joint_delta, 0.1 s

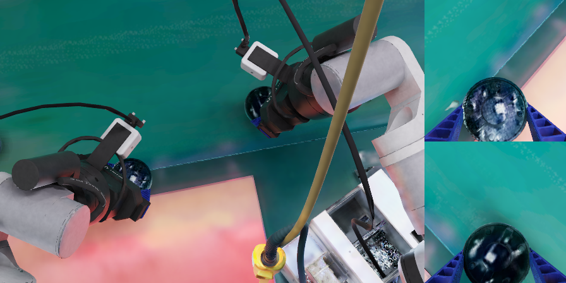R joints -52 -26 12 -66 -46 79 -120, 545 -155 63, 34 36 -87, 73 -69 0, 68. L joints -34 24 -15 -99 39 83 104, 460 86 65, 38 -39 -84, -72 -69 0, 68. Camera 149 12 1009, 35 -7 -94, -19 -98 0

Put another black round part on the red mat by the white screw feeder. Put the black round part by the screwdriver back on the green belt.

R515494518456442543395460 L459491529586455473449459
